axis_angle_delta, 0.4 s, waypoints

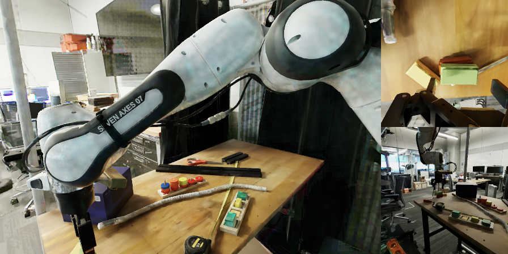R 576 382 79, -1 -1 -100, -100 9 1, 78. Camera 93 461 471, 71 -65 -25, -68 -73 -5

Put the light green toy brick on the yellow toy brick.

position: 0.4 0.2 -2.6; rotation: 0.58 -0.71 -0.40 0.5; gripper: 7.8
